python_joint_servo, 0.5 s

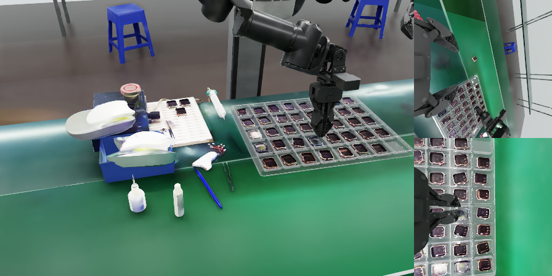R joints -67 -11 103 -84 -138 3 -68, 394 57 27, 20 -1 -98, -2 -100 0, 5. L joints 33 9 61 -139 0 45 -76, 267 459 247, 76 -28 -59, -36 -93 -2, 92. Camera 1150 -482 650, -78 18 -60, 22 98 0
right.servo_j([-1.161, -0.188, 1.797, -1.460, -2.411, 0.050, -1.183])
right.gripper.move(0.005)
left.servo_j([0.568, 0.152, 1.063, -2.431, 0.002, 0.778, -1.329])
left.gripper.move(0.092)

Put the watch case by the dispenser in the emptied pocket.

right.servo_j([-1.203, -0.224, 1.765, -1.538, -2.441, 0.050, -1.236])
right.gripper.move(0.046)
